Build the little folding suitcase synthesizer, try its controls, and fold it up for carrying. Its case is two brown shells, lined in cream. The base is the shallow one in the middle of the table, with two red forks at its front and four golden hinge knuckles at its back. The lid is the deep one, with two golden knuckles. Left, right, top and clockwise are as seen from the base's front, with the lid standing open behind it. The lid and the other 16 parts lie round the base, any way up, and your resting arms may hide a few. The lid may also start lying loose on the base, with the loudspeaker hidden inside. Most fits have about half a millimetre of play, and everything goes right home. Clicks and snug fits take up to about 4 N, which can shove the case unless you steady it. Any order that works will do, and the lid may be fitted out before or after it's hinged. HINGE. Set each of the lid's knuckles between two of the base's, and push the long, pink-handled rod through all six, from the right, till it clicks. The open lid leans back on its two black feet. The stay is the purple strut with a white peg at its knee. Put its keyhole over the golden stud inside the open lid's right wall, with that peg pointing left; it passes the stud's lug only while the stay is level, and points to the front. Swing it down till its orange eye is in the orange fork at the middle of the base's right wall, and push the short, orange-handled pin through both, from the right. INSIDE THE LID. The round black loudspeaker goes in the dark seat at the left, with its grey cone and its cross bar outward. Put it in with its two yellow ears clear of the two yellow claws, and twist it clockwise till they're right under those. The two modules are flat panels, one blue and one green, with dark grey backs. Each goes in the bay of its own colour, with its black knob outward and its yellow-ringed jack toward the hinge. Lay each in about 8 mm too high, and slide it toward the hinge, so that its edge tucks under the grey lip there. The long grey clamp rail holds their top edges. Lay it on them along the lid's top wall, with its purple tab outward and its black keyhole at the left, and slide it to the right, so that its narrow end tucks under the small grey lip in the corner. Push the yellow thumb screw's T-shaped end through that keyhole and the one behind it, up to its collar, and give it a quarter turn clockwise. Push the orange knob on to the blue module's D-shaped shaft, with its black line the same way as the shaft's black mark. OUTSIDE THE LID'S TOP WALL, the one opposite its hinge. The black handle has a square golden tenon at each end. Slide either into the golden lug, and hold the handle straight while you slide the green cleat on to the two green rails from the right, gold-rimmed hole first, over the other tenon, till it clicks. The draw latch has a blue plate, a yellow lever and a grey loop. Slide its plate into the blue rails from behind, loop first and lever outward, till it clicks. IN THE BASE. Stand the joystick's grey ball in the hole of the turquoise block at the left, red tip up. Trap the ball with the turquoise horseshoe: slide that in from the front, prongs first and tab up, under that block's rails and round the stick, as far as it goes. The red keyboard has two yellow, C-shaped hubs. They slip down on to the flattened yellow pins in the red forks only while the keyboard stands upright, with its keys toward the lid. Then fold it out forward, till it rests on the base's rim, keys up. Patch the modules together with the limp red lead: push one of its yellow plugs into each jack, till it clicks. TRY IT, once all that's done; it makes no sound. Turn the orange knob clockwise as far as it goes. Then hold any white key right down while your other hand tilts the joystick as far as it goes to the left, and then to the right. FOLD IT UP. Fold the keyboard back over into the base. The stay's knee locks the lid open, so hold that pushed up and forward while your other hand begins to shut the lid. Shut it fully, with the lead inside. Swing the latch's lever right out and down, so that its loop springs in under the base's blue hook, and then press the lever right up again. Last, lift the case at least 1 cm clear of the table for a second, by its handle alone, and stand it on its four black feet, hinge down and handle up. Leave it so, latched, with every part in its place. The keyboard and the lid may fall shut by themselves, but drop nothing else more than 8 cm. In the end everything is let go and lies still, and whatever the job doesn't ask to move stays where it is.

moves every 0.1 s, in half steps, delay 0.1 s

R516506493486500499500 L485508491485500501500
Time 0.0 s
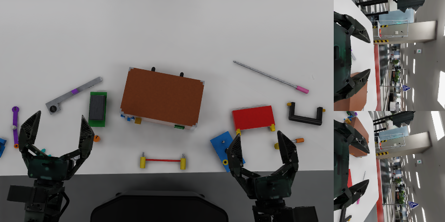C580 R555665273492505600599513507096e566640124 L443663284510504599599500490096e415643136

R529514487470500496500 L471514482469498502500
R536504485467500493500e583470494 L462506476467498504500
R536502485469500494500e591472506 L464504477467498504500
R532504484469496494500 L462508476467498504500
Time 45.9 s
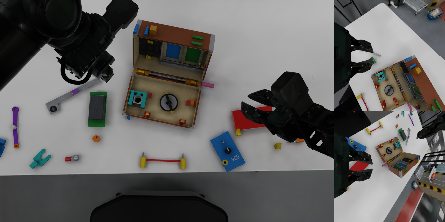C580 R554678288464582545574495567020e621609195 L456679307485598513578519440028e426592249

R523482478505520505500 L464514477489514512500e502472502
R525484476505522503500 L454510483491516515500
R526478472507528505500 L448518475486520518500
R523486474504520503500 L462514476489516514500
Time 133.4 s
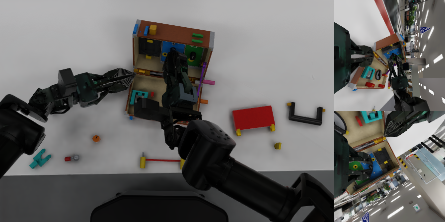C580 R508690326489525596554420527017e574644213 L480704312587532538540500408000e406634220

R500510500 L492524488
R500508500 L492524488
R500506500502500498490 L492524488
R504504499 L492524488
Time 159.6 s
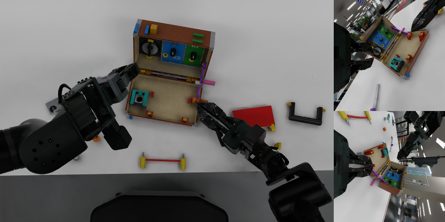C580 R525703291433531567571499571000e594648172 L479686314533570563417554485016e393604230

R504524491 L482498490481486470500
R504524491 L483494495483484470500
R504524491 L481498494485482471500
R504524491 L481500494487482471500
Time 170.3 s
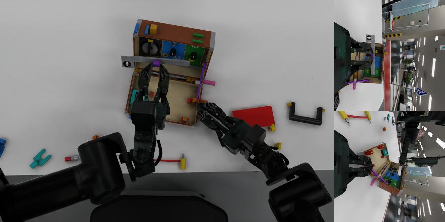C580 R525703291433531567571499571000e594648172 L499678313514524596599496487016e414641217

R504524491 L537496511518508503490
R504524491 L522502523508504502490
R504524491 L513500535506502501490
R504524491 L513494537506500501490
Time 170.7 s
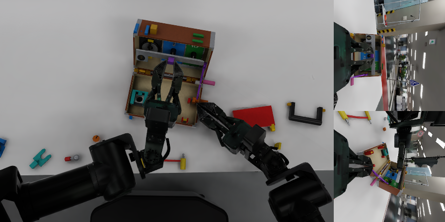C580 R525703291433531567571499571000e594648172 L506679316518516597598499482016e420643218

R504524491 L507490528
R504524491 L506492524
R504524491 L503494525
R504524491 L501494525
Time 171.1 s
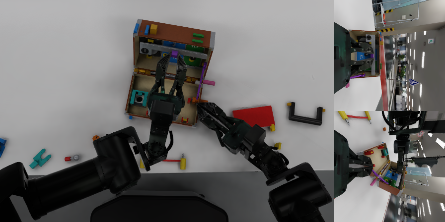C580 R525703291433531567571499571000e594648172 L507680320518515597598500482016e423643220

R504524491 L500492522
R504524491 L500492522
R504524491 L502492523
R504524491 L502492521
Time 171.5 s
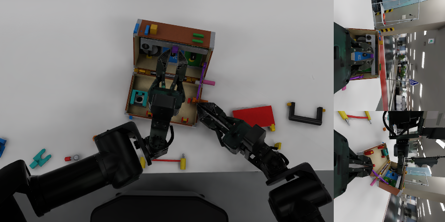C580 R525703291433531567571499571000e594648172 L508680323518515597598500482016e425643221

R504524491 L501492515
R504524491 L498492508
R504524491 L499492506
R504524491 L499492506
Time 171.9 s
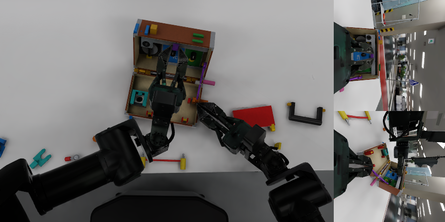C580 R525703291433531567571499571000e594648172 L508680324518515597598500482016e426643221

R504524491 L499492506
R504524491 L499492506
R504524491 L499492504
R504524491 L499496504
R504524491
R504524491
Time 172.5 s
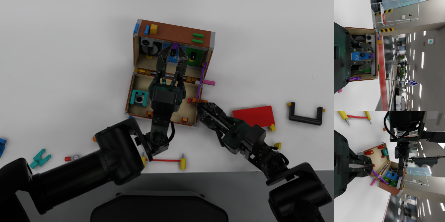C580 R525703291433531567571499571000e594648172 L508679325518515597598500482016e426643221

R504524491
R504524491
R504524491 L501500506502500500490
R504524491 L502500513
R504524491 L503500515504500501490
R504524491 L503500515
R504524491 L501504515502498500490
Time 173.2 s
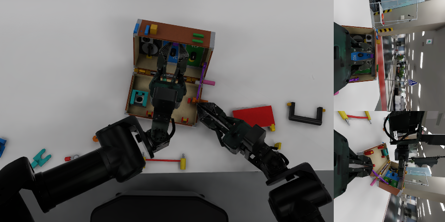C580 R525703291433531567571499571000e594648172 L508679328518513598598501482016e428643222

R504524491 L501502515
R504524491 L502500509
R504524491 L499500504
R504524491
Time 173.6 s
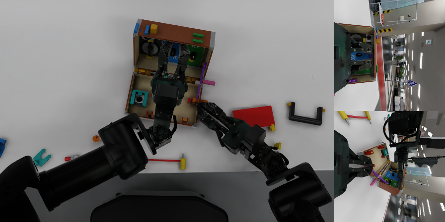C580 R525703291433531567571499571000e594648172 L509679329517512598599500483016e430643222

R504524491
R504524491
R504524491
R504524491
R504524491
R504524491
R504524491 L500500502
R504524491 L504500503
R504524491 L505500503
R504524491 L508500502
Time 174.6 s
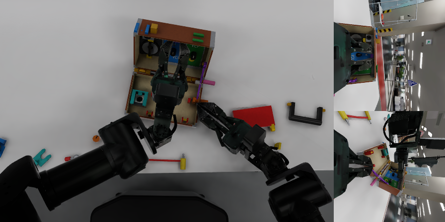C580 R525703291433531567571499571000e594648172 L509679330517512598599501483016e431643222

R504524491 L506502499
R502524490 L507504497
R502524490 L507504497
R504524491 L507502497
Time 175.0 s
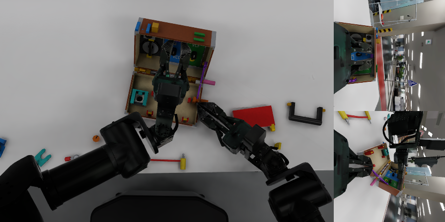C580 R525703291433531568571499571000e594648172 L510679330517512598599501483016e432643223

R502524490 L507500497
R502524490 L507500497
R502524490 L507498497
R502524490495500497500 L507500497
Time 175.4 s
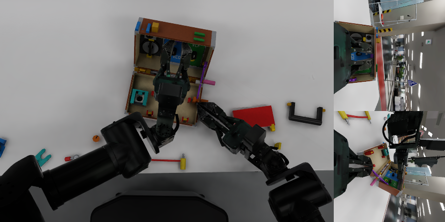C580 R525703291433531567571499571000e594648172 L510679330517512598599501483016e432643223

R504524491495500497500 L507502497
R502524490495500497500 L507502495
R502524490494500499500 L505502495
R502524490495500497500 L507502493
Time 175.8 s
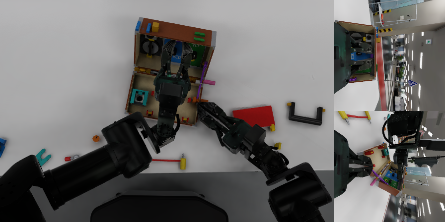C580 R525703291433531567571499571000e594648172 L511679330516512598599501483016e433643223

R502524490495500497500 L507500493
R502524490495500497500 L509498496
R502524490495500497500 L509498494
R502524490495500497500 L509498494
